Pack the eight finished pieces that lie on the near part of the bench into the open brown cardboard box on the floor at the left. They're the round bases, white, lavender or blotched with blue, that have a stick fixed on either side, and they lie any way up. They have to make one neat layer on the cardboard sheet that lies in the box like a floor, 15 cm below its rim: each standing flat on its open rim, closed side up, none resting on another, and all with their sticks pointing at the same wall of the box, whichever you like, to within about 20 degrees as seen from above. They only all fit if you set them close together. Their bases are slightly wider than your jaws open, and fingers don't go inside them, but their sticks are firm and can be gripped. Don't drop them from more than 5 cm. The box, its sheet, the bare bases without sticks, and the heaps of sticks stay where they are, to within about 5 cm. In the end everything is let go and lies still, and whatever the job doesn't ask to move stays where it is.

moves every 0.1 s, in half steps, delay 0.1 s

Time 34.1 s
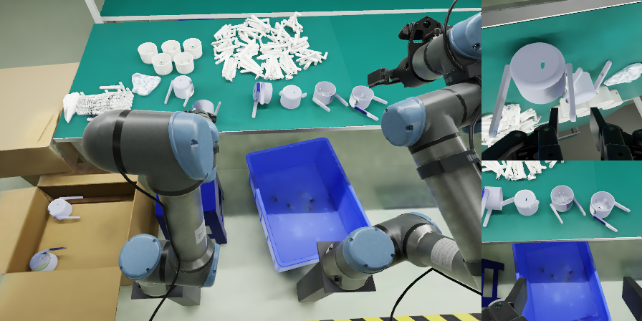C559 R593643400499585552600500502088 L451716440476558578404474490032

L494516521
L491518523
L491520527
L494516521
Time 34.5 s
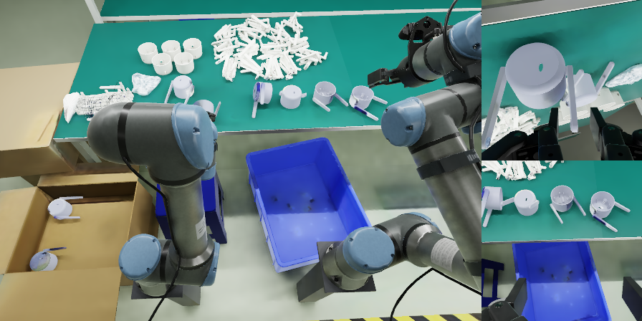C559 R593643400499585552600500502088 L449719444476558578404474490032

L494514521
L494516521
L494514519
L497510512
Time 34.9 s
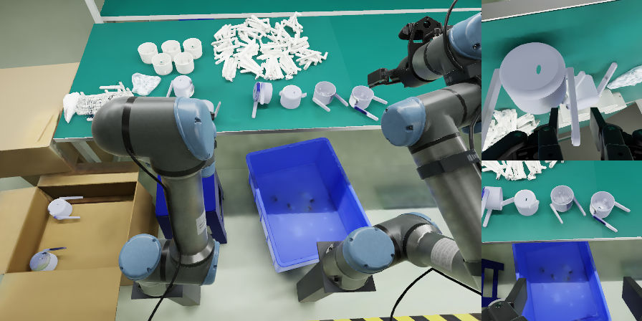C559 R593643400499585552600500502088 L448722448476558578404474490032

L497504506498500500468
L500502504498500500468
L500502504500500500470
L500500502502500500486
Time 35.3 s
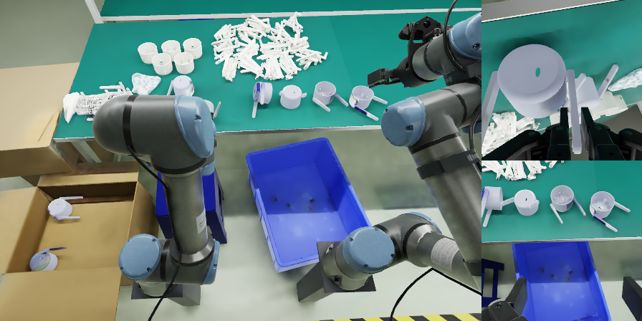C559 R593643400499585552600500502088 L448723449476559577404473490007

L500500502500500500493
L500500502500500502493
L500482502500500500493
L500464502
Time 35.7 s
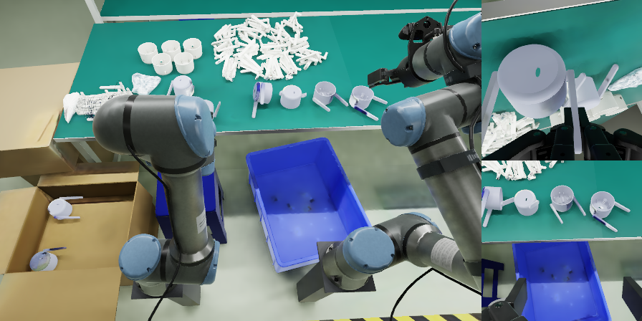C559 R593643400499585552600500502088 L448722449475559577404473490007

L489440495498502504493
L477428489495502508493
L450422478488504515493
L435428469484506520493
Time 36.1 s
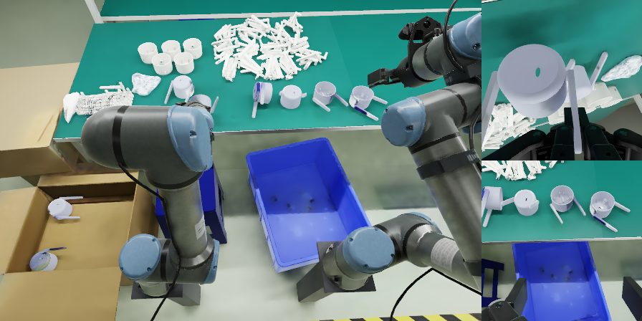C559 R593643400499585552600500502088 L444710447474560576405469492007

L416432461479510526493
L410434456479510528493
L402434453477510528493
L402434453475512527493
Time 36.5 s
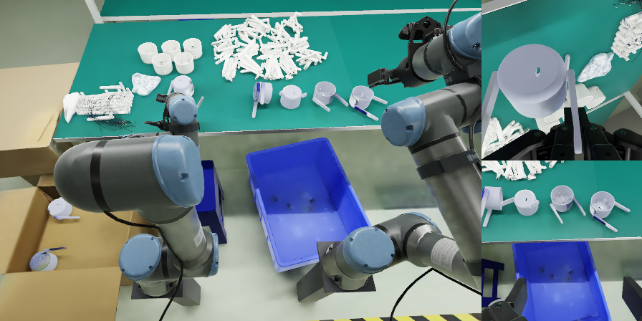C559 R593643400499585552600500502088 L428698440468565569412453503007

L402434453473512527493
L404432455475512525493
L423446466480510520493
L441458473484508514493
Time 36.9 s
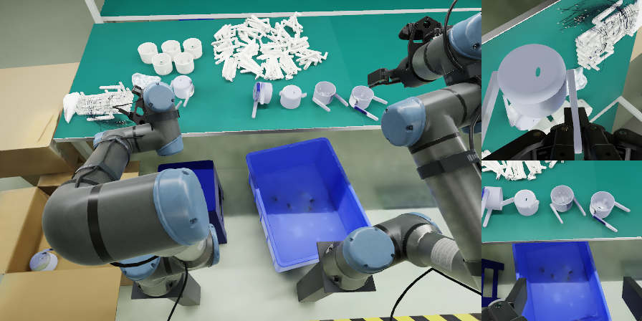C559 R593643400499585552600500502088 L410686431461570560422441519007

L471480489491504507493
L487490495
hold
hold
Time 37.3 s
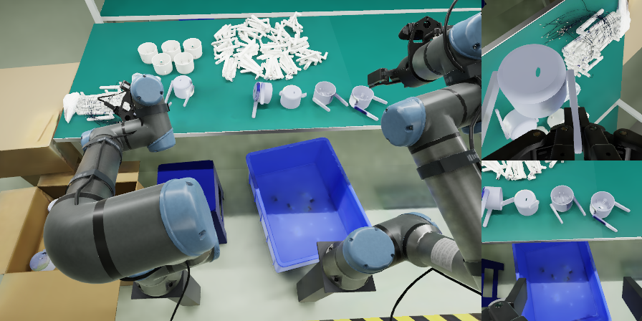C559 R593643400499585552600500502088 L408684430460570559423439521007

hold
L492506501500500502493
L469522505495502506493
L435546507491504511493
L399572505486504517493
L370594496482504520493
L349610482477506524493
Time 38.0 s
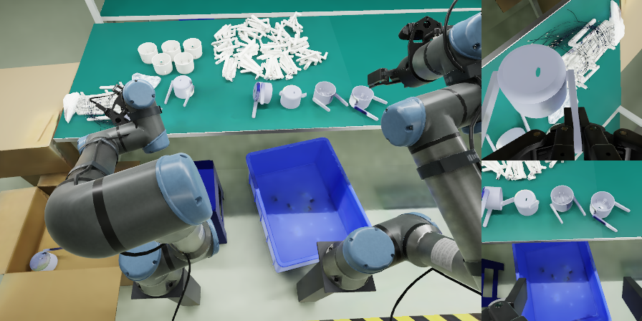C559 R593643400499585552600500502088 L392695431455571555430434527007

L337620464473508525493
L333626446471508525493
L337628426469508525493
L347624409469508523493
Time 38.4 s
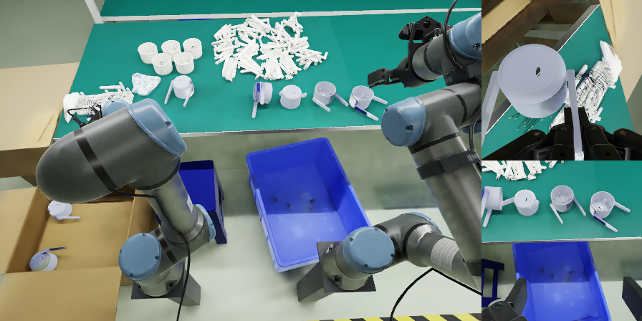C559 R593643400499585552600500502088 L362717423446571545442430542007

L364616397470508521493
L383604395470508517493
L407592397472506515493
L427574410477506512493
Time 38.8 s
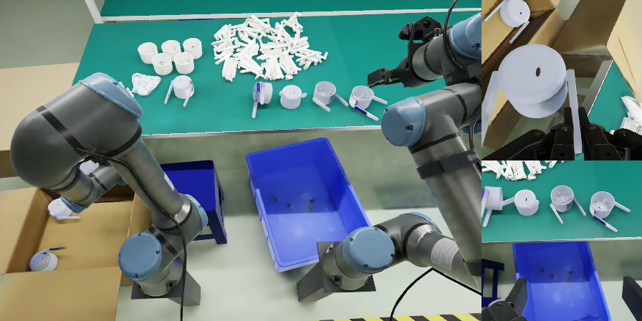C559 R593643400499585552600500502088 L339736404439572534453433558007

L451556428483504508493
L471532455490504503493
L490516479
L499504494
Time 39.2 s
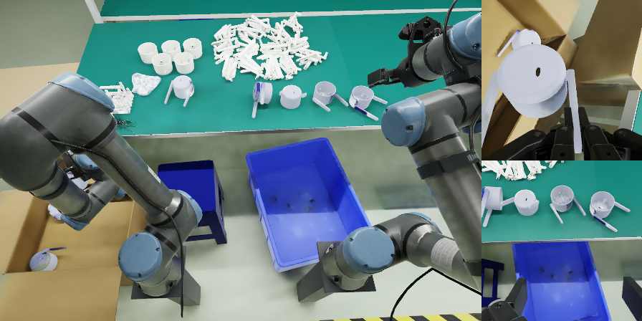C559 R593643400499585552600500502088 L332743394438572530457437564007

hold
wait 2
L494506499498500502493
L472520499491504505493
L440542498481508508493
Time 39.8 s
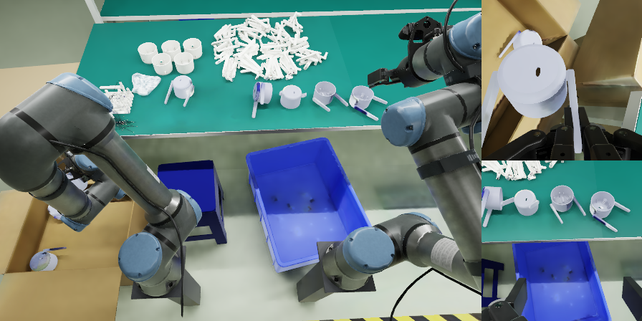C559 R593643400499585552600500502088 L331745394437572529458437565007

L408568494473512509493
L389592488465516510493
L376616476460518512493
L373636466455520511493
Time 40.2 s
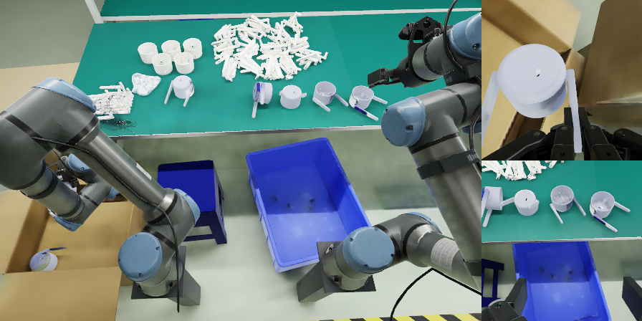C559 R593643400499585552600500502088 L313760393435573520468450580007

L376654454453522511493
L387666444451522507493
L403672433451522505493
L421666429453520503493
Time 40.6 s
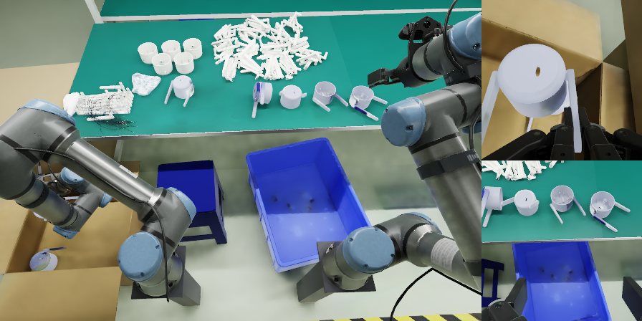C559 R593643400499585552600500502088 L290793382433574506484479596007

L441654431460520502493
L461632437466516500493
L475602449474512499493
L485564468484508500493
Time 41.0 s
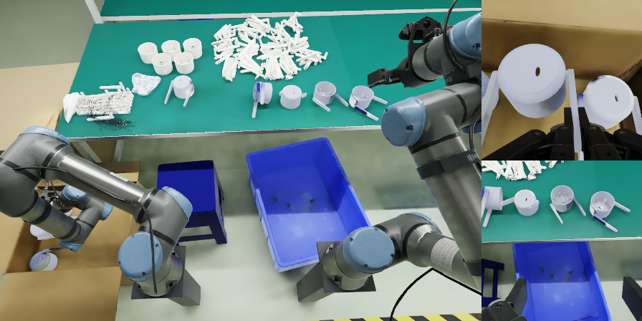C559 R593643400499585552600500502088 L284814372433574497493497600007

L494528485492504499493
L496506496
hold
hold
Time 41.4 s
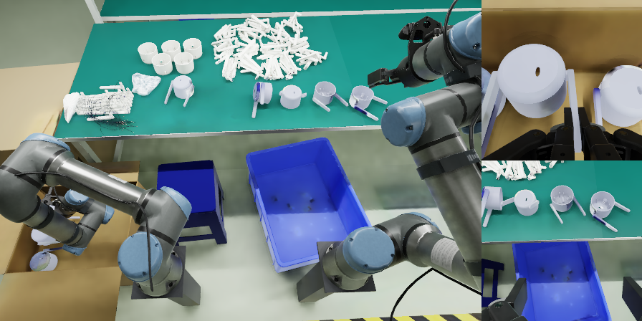C559 R593643400499585552600500502088 L283818370433574496495501600007

hold
L498510500
L498522500
L498534498
L500530498
L500530498
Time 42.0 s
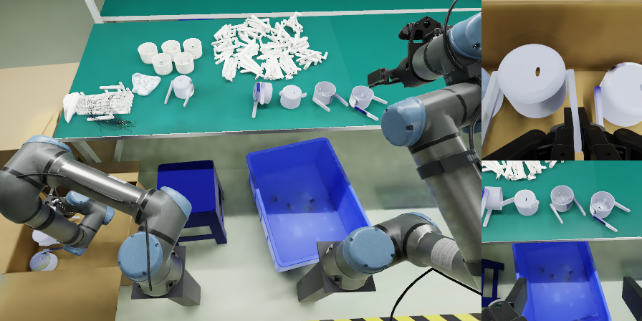C559 R593643400499585552600500502088 L282822370433574496495501600007

L500532498
L500536498
L500532498
L500528500
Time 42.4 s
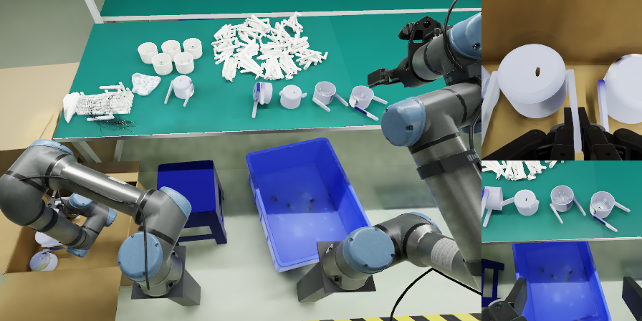C559 R593643400499585552600500502088 L282827370433574496495501600007

L500528500
L500524500
L502518498
L502510498
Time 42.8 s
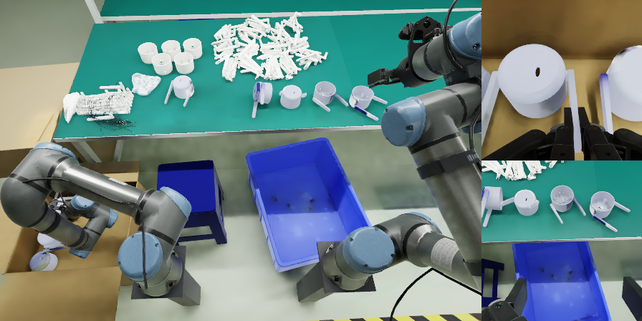C559 R593643400499585552600500502088 L282831370433574496495501600007

L502506498
L502506498500498500514
L502506498500498500514
L502506498500498500514
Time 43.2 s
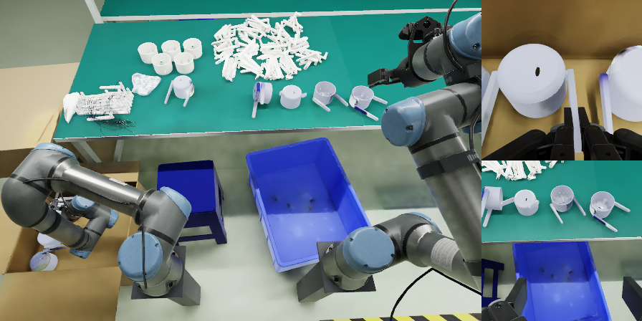C559 R593643400499585552600500502088 L282831370433574496494501600017

L502504500
L502474500
L500446500
L500402502
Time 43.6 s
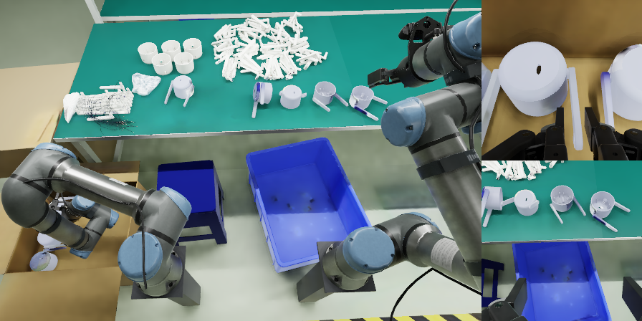C559 R593643400499585552600500502088 L283828370433574495494501600021

L498382502
L507372509496506498500
L516376516492510495500
L533384534487518491511
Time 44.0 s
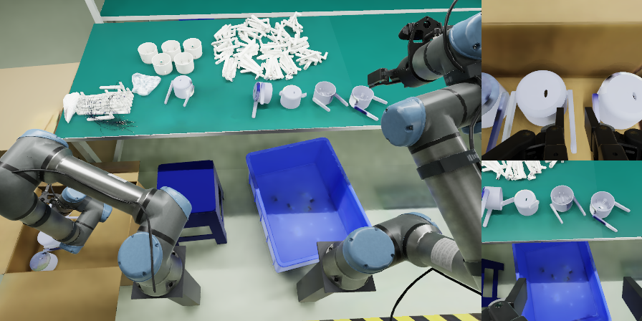C559 R593643400499585552600500502088 L284807371434575496498503600021

L542388543483522488511
L553394552477528485510
L555394552475532485500
L558396555476534483500
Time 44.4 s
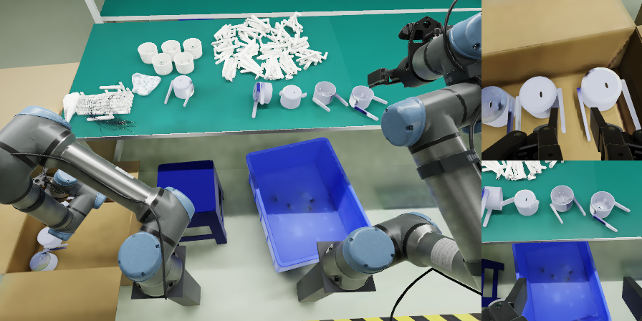C559 R593643400499585552600500502088 L294785381441581496518517597032

L558396555478534483500
L560396557480534484500
L560396557480534484500
L558396555480536484500
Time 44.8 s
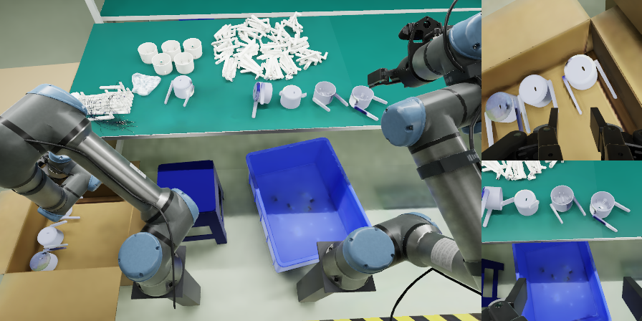C559 R593643400499585552600500502088 L305767390450587497540526588032

L558398555482536484500
L558396557483536486500
L558396559484536484500
L558396557484538484500
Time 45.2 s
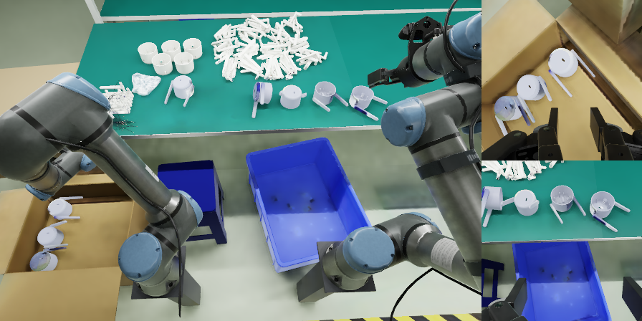C559 R593643400499585552600500502088 L315751399457590497559530575032

L558396557486538484500
L558396557488538485500
L558396557488538485500
L547414545489532487500
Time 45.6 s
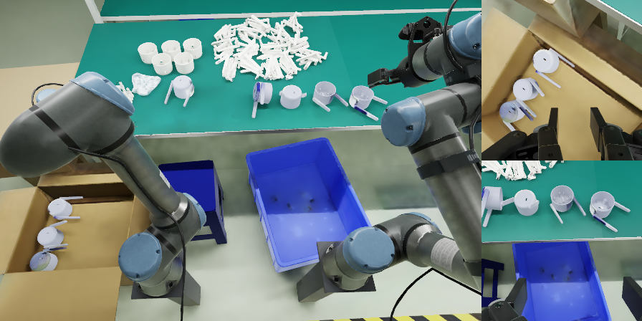C559 R593643400499585552600500502088 L325733409467594498578529555032

L538434536493524491500
L518466518496512496500
L507484509
hold
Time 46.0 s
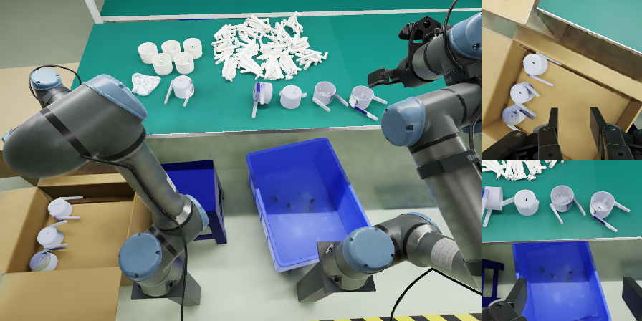C559 R593643400499585552600500502088 L330725414471596498585527545032

hold
hold
L504498517500502500500
L524498557500512496500
L558502617499528490500
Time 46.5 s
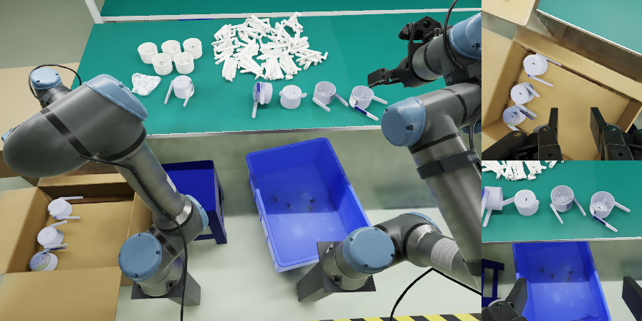C559 R593643400499585552600500502088 L333725420472596499587526542032

L598506672496542483500
L639508706494552481500
L679510719492558479500
L714514714492562477500
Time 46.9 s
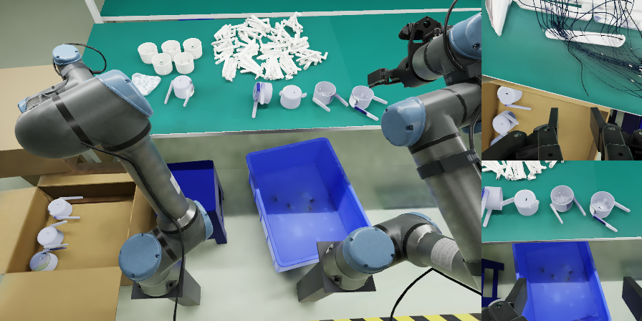C559 R593643400499585552600500502088 L359725456484599503598516510032

L736516695492560477500
L742518663492556479500
L726518625492548483500
L686516587491538487500
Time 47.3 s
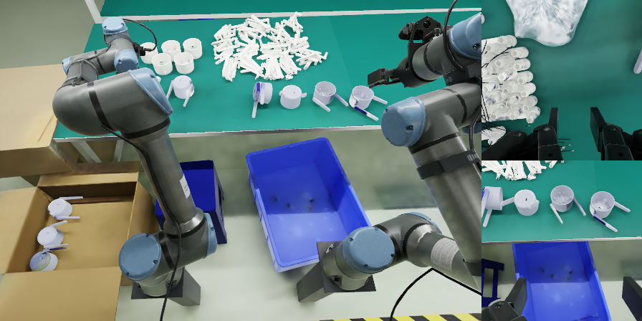C559 R593643400499585552600500502088 L396728483496600502598504479032

L621510549495524491500
L554506520496510496500
L514504503
hold
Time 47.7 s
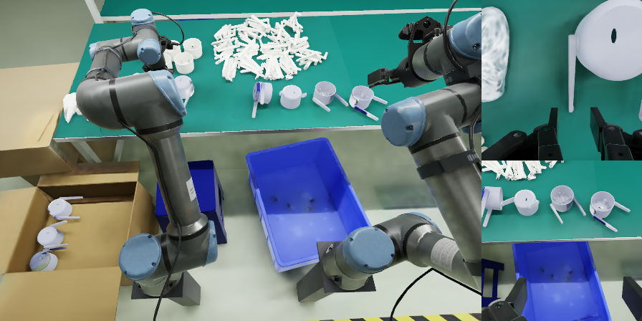C559 R593643400499585552600500502088 L411729489500600500595500470032

hold
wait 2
L500514500
L500526500
L500534500
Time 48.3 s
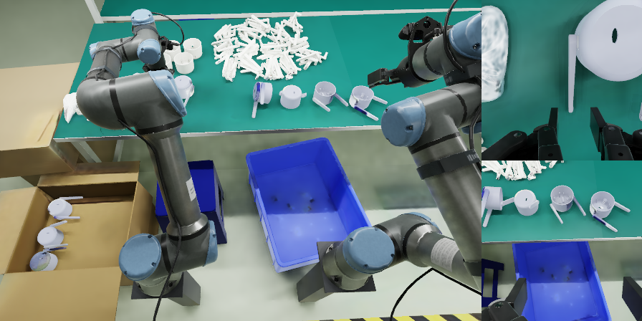C559 R593643400499585552600500502088 L411731489500600499595500470032

L500530500
L500530500
L500532500
L502534500
